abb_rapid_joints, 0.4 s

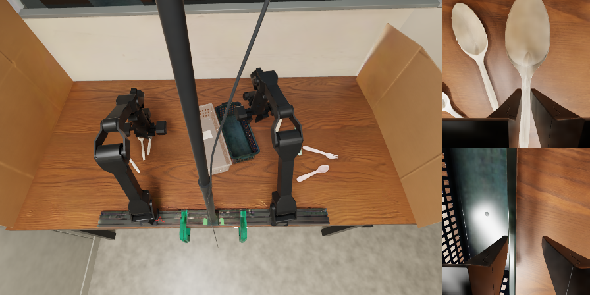R joints 9 123 108 -76 -8 -7, 401 -167 106, -4 12 -99, 27 -96 -13, 33. L joints 8 107 77 -59 0 4, 339 297 71, 1 0 -100, 6 -100 0, 7. Camera -171 -39 915, 48 1 -88, 1 -100 -1
T_ROB_R: MoveAbsJ [8.7,122.8,107.8,-76.2,-7.6,-6.8], vmax, fine, tool0;
T_ROB_R: g_MoveTo 32.8;
T_ROB_L: MoveAbsJ [7.6,107.0,77.0,-59.2,0.2,4.1], vmax, fine, tool0;
T_ROB_L: g_MoveTo 7.0;

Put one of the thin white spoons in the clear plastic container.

T_ROB_R: MoveAbsJ [-1.9,129.3,115.5,-72.2,-3.5,7.5], vmax, fine, tool0;
T_ROB_R: g_MoveTo 32.2;
T_ROB_L: g_MoveTo 0.0;
